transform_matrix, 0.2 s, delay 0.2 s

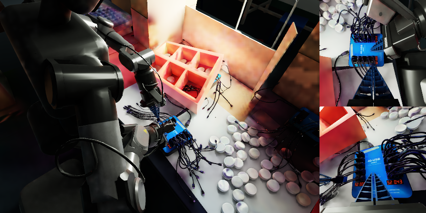R 245 -204 60, 69 13 -71, -13 -95 -29, 4. L 251 -130 134, -4 -52 -86, -100 7 0, 2. Camera -67 -559 890, 38 48 -79, 79 -61 0
right matrix: 0.715 -0.126 0.687 0.245 -0.290 -0.948 0.128 -0.204 0.636 -0.291 -0.715 0.060; gripper: 0.004
left matrix: -0.058 -0.998 -0.036 0.251 -0.854 0.068 -0.515 -0.130 0.516 0.001 -0.856 0.134; gripper: 0.002

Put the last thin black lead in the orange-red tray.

right matrix: 0.713 -0.107 0.693 0.229 -0.280 -0.949 0.142 -0.208 0.643 -0.296 -0.707 0.099; gripper: 0.005
left matrix: 0.074 -0.994 0.076 0.286 -0.830 -0.104 -0.547 -0.126 0.552 -0.023 -0.833 0.217; gripper: 0.000
